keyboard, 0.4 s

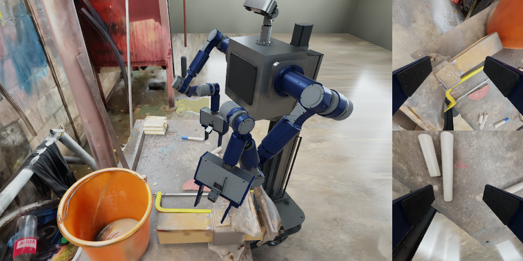R 91 751 1000, 0 100 0, -75 0 67, 79. L 45 609 456, -25 96 -10, -84 -16 51, 86. Camera 820, 0 56 83, 100 0 0

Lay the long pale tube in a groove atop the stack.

R> d6 f4 s3 e1
